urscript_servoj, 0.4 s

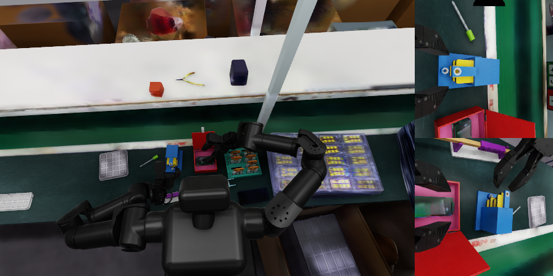R joints -87 -51 102 -114 -58 32 29, 405 -10 99, 0 62 -79, 100 1 1, 58. L joints 4 70 -34 -150 87 19 69, 338 175 80, 65 -4 -76, -6 -100 0, 60. Camera -108 -19 1274, 47 -1 -89, -6 -100 -2
servoj([-1.5124, -0.8976, 1.7765, -1.9950, -1.0080, 0.5501, 0.5051]) # right
rq_move(118) # right
servoj([0.0638, 1.2268, -0.5946, -2.6103, 1.5249, 0.3303, 1.2115]) # left
rq_move(114) # left

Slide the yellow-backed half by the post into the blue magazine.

rq_move(115) # right
servoj([0.0705, 1.2279, -0.5981, -2.6080, 1.5309, 0.3258, 1.2097]) # left
rq_move(181) # left
